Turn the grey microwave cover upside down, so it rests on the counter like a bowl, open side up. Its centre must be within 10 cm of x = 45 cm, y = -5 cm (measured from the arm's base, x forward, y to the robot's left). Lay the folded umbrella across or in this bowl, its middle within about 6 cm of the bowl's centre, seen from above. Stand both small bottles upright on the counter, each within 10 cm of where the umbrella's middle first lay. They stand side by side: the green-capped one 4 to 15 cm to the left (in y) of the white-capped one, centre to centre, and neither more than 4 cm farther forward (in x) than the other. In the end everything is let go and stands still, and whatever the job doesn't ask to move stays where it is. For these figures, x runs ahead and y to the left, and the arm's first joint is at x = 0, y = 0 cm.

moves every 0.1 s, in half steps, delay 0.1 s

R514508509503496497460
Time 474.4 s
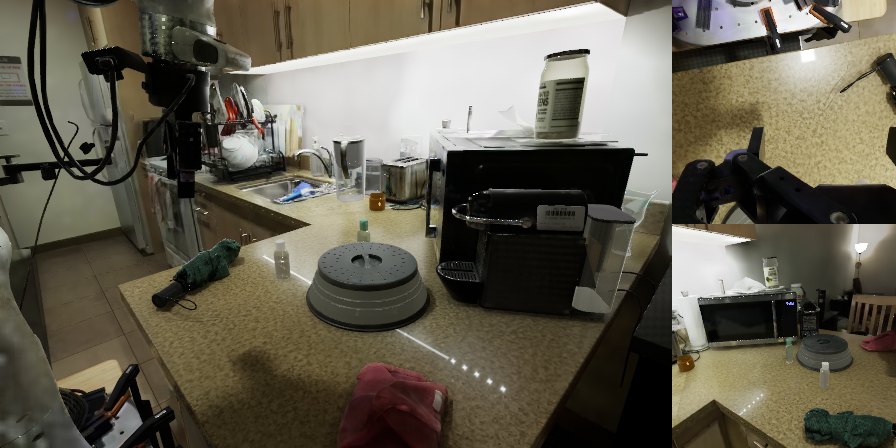C519 R441531374480598502447488584089e361470299

R529514518509490494460
R553526531516482488460
R568536537522476487460
R559534531518478490461
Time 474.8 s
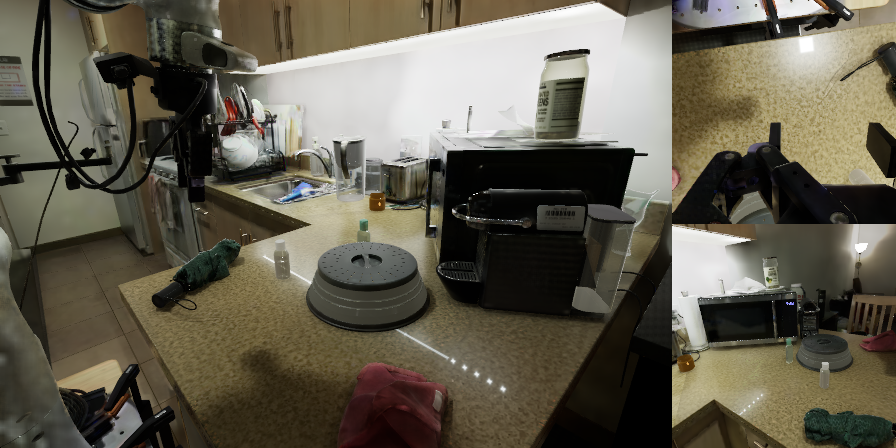C519 R447533378485599507442486580056e362469300

R562536535520476487471
R567536540521474485480
R567534540521474485490
R569538541521472485500
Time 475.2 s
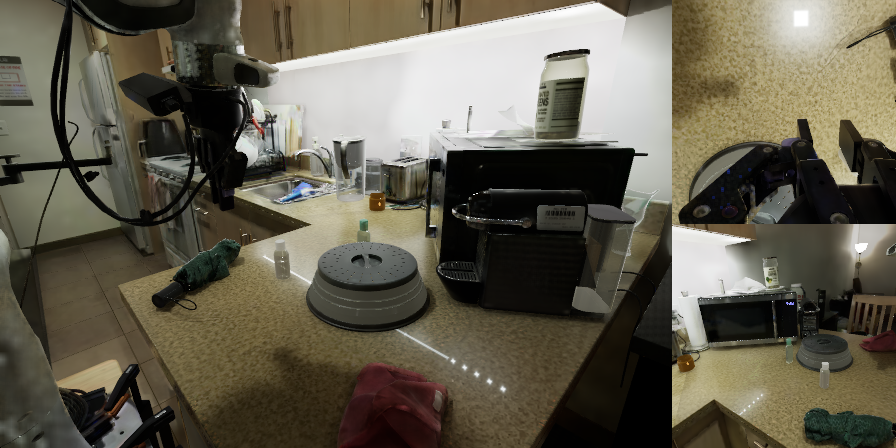C519 R456538383491598515433482572027e367467300

R574540544523472484500
R570538543521474485500
R572538545523472484500
R573538548525472484500
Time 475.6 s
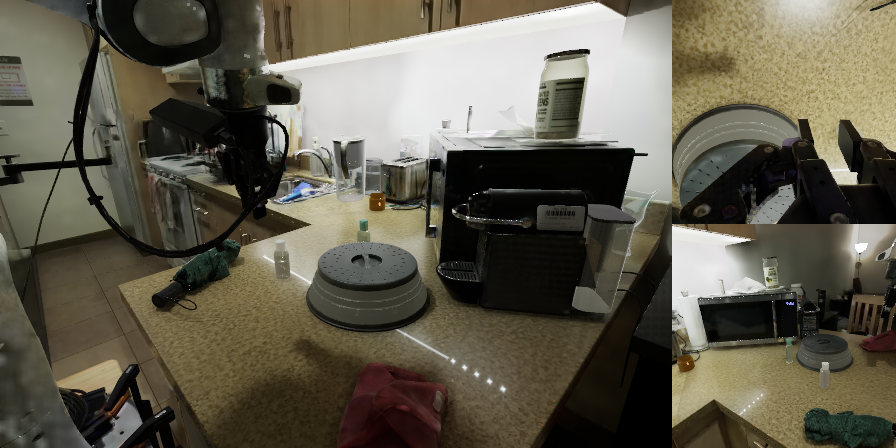C519 R467544389496597524423482561027e374464302

R569534547523472486500
R569536549525472486500
R572536553525472484500
R570534551525474486500
